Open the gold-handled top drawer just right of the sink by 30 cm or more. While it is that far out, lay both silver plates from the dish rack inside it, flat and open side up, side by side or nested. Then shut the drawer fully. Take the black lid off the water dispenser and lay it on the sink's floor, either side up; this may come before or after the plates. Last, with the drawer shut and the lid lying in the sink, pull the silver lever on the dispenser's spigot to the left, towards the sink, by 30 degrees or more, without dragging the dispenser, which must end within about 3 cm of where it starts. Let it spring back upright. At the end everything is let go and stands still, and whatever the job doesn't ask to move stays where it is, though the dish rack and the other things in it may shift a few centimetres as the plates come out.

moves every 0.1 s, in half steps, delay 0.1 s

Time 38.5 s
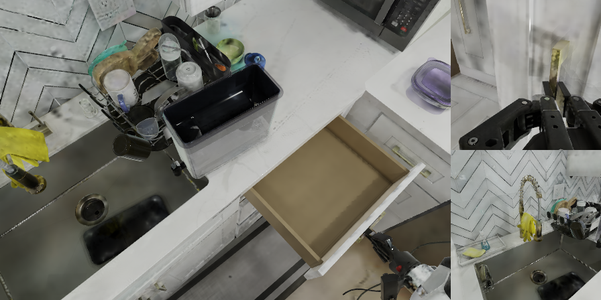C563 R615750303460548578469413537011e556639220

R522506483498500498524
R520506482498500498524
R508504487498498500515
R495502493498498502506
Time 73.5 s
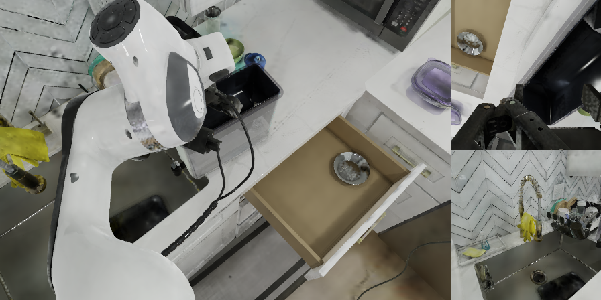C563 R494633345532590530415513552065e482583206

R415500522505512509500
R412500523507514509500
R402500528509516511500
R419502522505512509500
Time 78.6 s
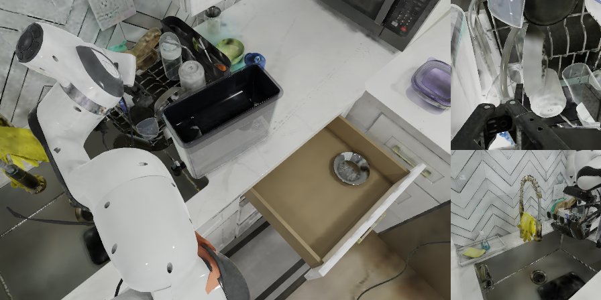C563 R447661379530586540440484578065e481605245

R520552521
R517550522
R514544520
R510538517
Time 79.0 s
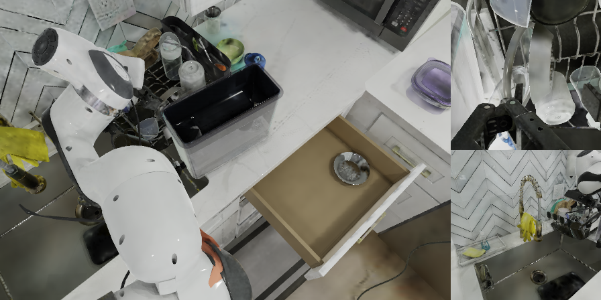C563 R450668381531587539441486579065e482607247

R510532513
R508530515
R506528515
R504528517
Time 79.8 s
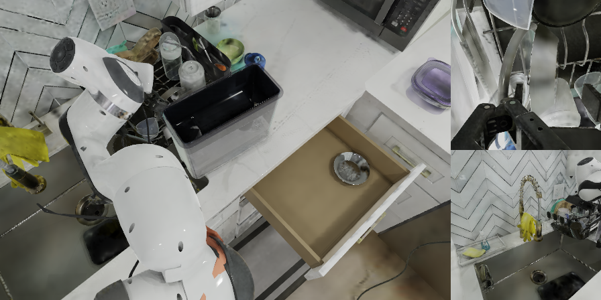C563 R453675384531587539440486579065e483610250

R482532544
R483522538
R488514529
R497504512504502502460
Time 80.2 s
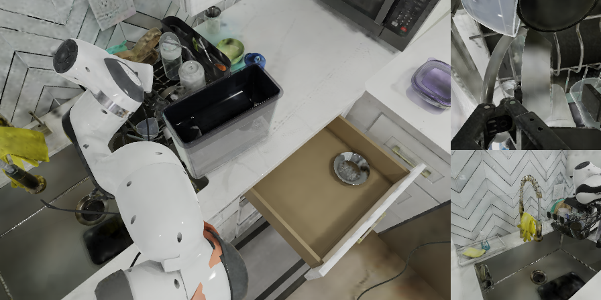C563 R451680388530587539440485578065e481614253

R504496500504502502460
R509494491502502502460
R512492483502500502460
R512492483502500502460
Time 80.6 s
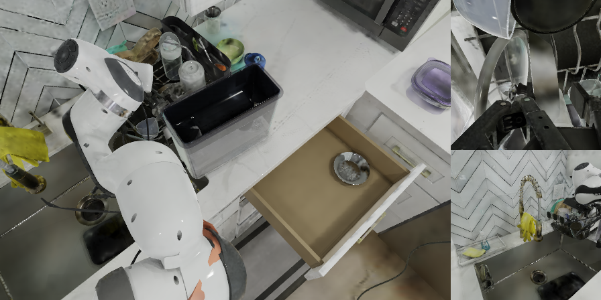C563 R451680389530587540440485579033e481615253

R510492483502500502467
R508482483502500502474
R507472479502500502476
R506460481501498504476
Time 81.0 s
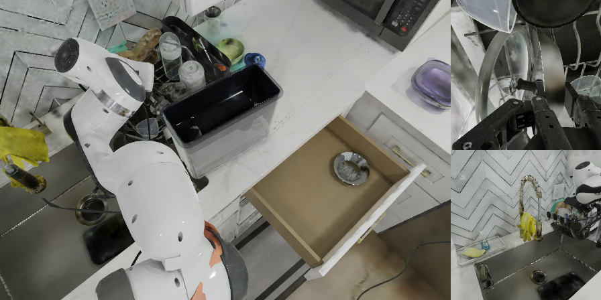C563 R452678389530586541439484578024e481614253

R504452482503496506476
R500450488505494509490
R493450493509490509490
R483456504513490512490
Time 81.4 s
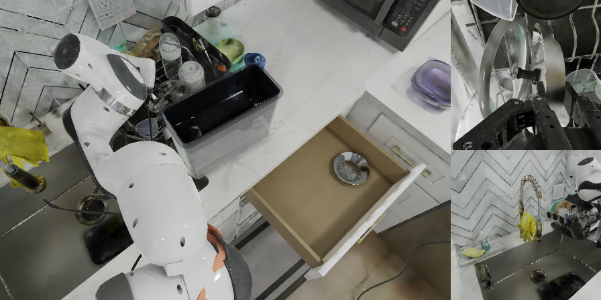C563 R452673389528586543438482576023e483612251

R474470511514488514490
R470490514512486516479
R468502518512486518481
R467504520512486518483
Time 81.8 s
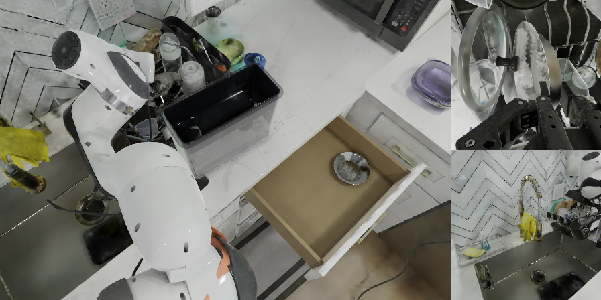C563 R448667393519583552435471570015e484610250

R467504522512486518484
R467504522510488517487
R469502522510488515492
R471490521504492513500
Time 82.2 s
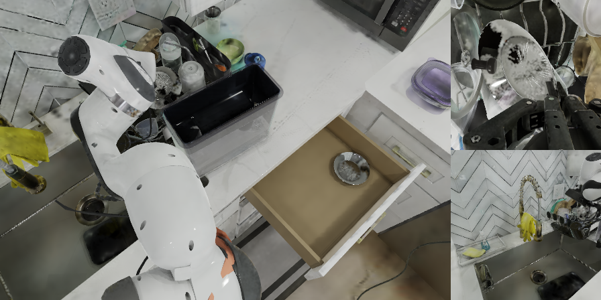C563 R445666397512580558433463565004e485610250

R473476519503492510500
R479454509501494508500
R483436504499496508497
R495416475499498506497
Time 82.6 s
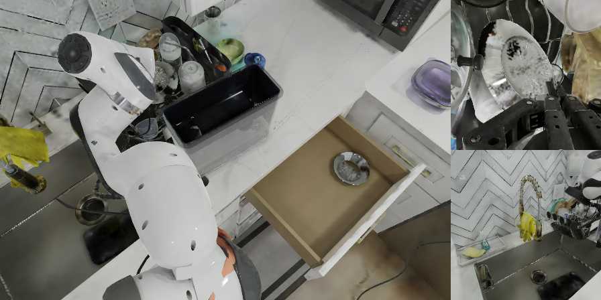C563 R442660399508579561432459562004e485610249

R505398446
R512386419
R521384398
R519424412
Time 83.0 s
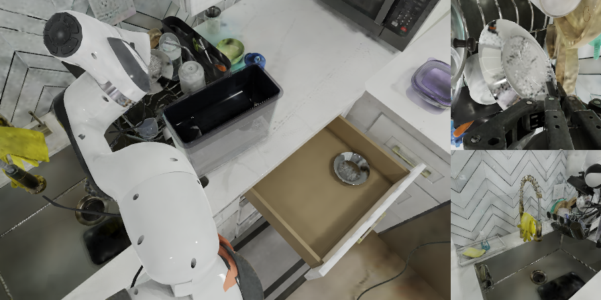C563 R442643393505578562433456560004e486604244

R514464433494500497497
R509502457494500497497
R503520474494500499497
R502520484
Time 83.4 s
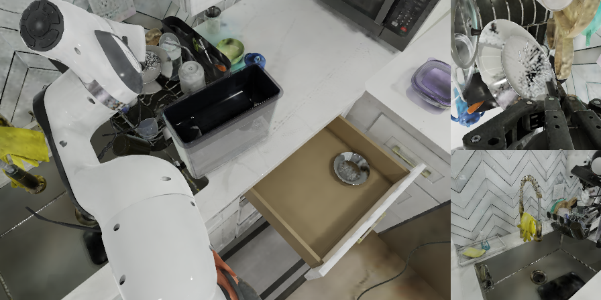C563 R444637387507578562433458561004e486598237

R501514488
R499504490
R499498492
R499494496
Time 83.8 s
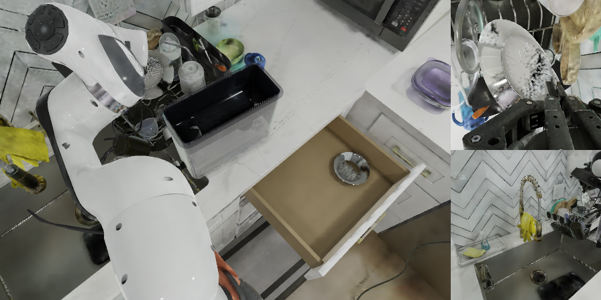C563 R444639385507580560433459562004e487598237

R498494498
hold
hold
hold
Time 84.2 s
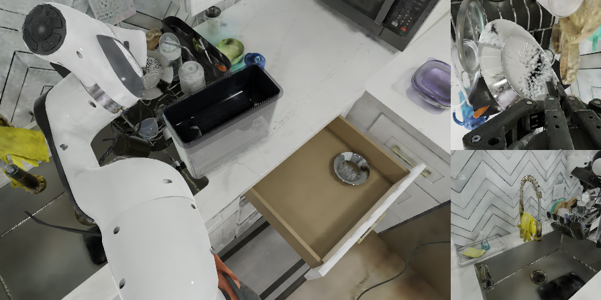C563 R444638385507580560433459562004e487597236

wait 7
R509456491497492496497
R519410480491484489497
R534370466488478484497
R546348455484476480497
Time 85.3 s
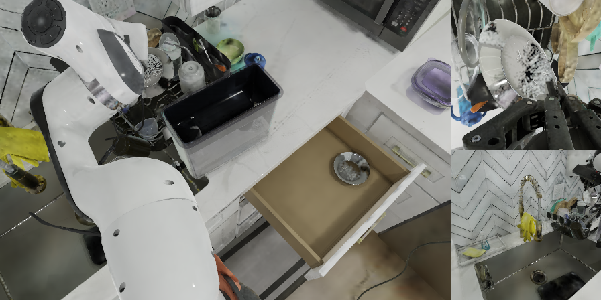C563 R445633384506581559429462559004e487597235

R559374451484476480497
R568408454484476482497
R578442459484476484497
R562470473487484488497
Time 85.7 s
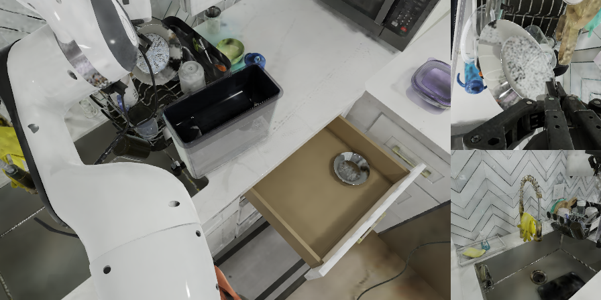C563 R455613376507584554418475551004e487594232

R566488474487484488497
R570500468487484488497
R583504462486484486497
R573504465487488488497
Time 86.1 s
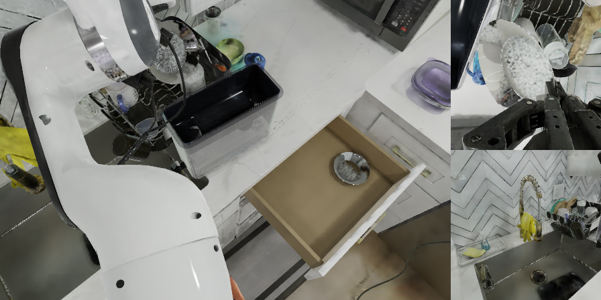C563 R464612374507586551413480545004e489593230

R576508459488488486497
R576512457488488486497
R587516452488486484497
R572514459490490487497
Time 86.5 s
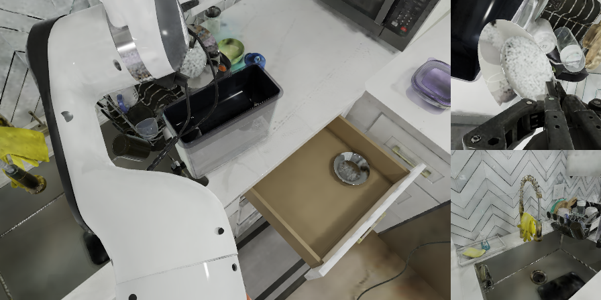C563 R475612371507588548409487538004e491591227

R576514457490488485497
R576514457490488485497
R586516456490486483497
R571512463492490487497
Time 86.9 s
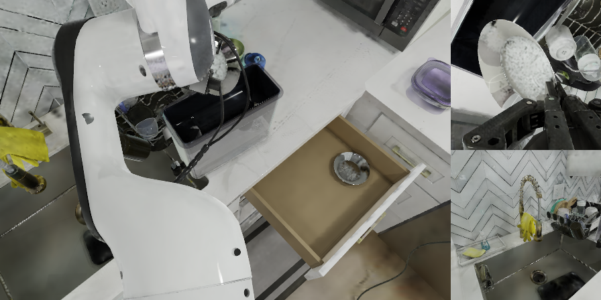C563 R487615366510590544405495531004e492589222

R577512463492488487497
R579512464492486485497
R590512461492484483497
R575508467494490487497
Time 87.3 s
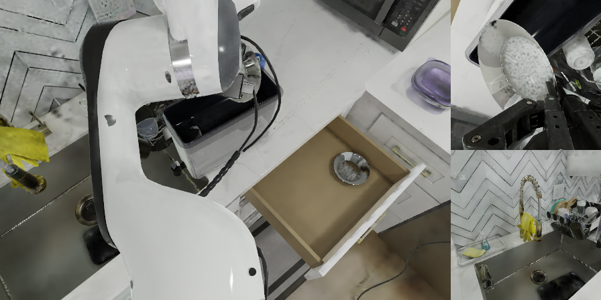C563 R497617362511591541403501525004e493588219

R575512465494488487497
R575516465494488485497
R583522462492484483497
R568518468494488485497
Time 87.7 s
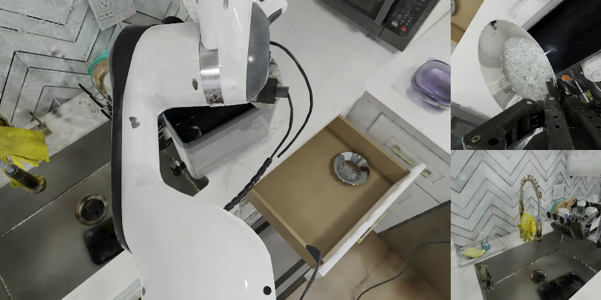C563 R508619358513592538402507518004e493586216

R568524468494488485497
R568530468494486485497
R575538465494484485497
R562530469496488487497
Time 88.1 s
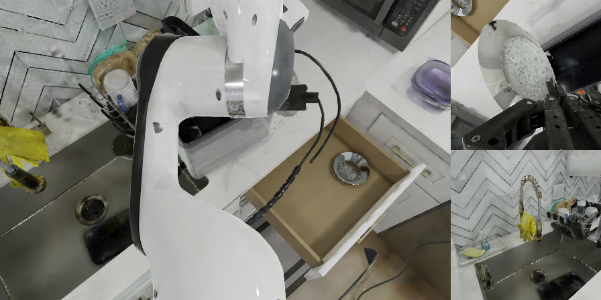C563 R520625354517592534401514509004e493586213

R560536469496488487497
R559542467494488485497
R563550466492486485497
R550540472494488487497
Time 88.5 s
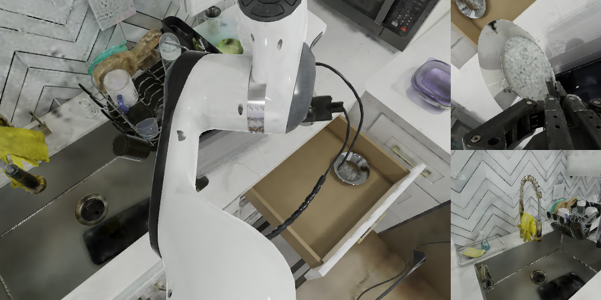C563 R528631350519593533402519503004e493585212

R548546472496488487497
R548552474496486487497
R550562470494486485497
R539550475496488487497
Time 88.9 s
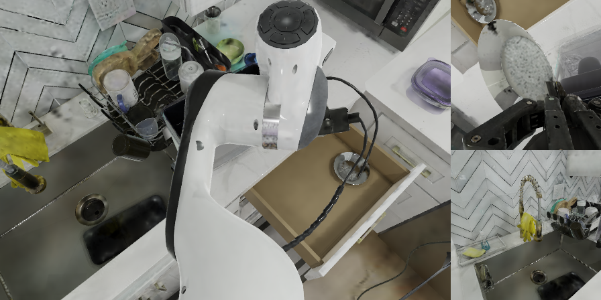C563 R536639347521593530403524495004e493585210

R537554474496488487497
R537558474496488485497
R542568473494486485497
R535554476496490485497
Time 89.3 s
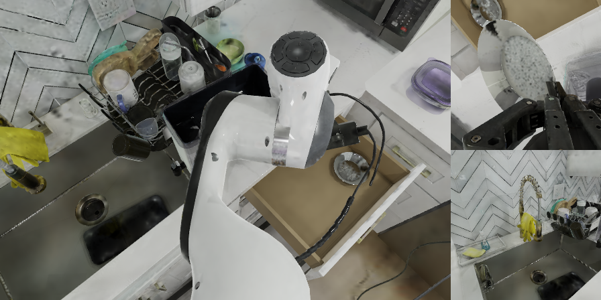C563 R542649344522593529404526489004e493584210

R537556478496490485497
R539558479494488483497
R541568477494486483497
R534554484496488485497
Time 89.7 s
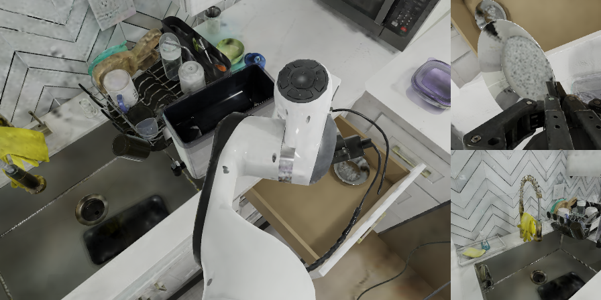C563 R549660340526593527407531483004e494584209

R534558486496486487497
R538562489494486485497
R542572489494484485497
R533560494496486487497
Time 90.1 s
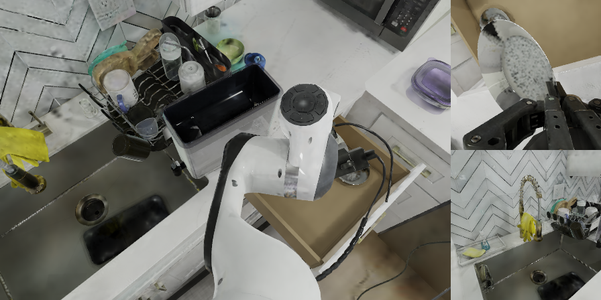C563 R554670336529592526409535477004e495585209

R535566496495486489497
R537568497496484487497
R541574495494484487497
R531562498495486489497
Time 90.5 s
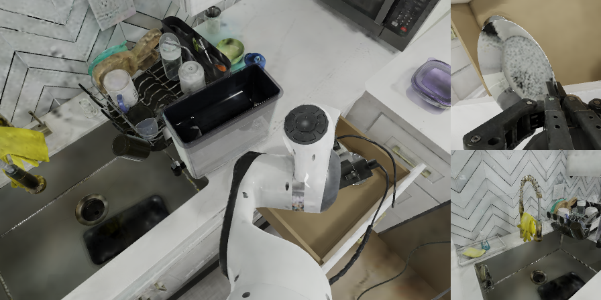C563 R560680333532592524412538471004e499586211

R530566500495486489497
R532568500497486490497
R534576498495484489497
R528564503497488492497
